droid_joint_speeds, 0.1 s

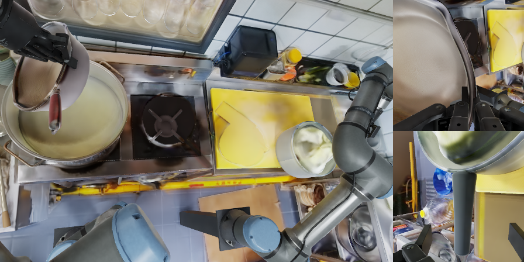R joints -131 -144 -33 -133 73 -122, 353 -892 194, -66 17 -73, 74 0 -67, 87. L joints -58 -89 -70 -130 61 45, 456 282 499, 1 -56 -83, -16 -82 55, 5. Camera 147 190 1036, 26 -32 -91, -9 -95 31

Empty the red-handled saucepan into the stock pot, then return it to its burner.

[0.00, 0.00, 0.00, 0.00, 0.00, 0.00, 0.00, -0.30, 0.07, 0.02, 0.36, 0.46, -0.42, 1.00]
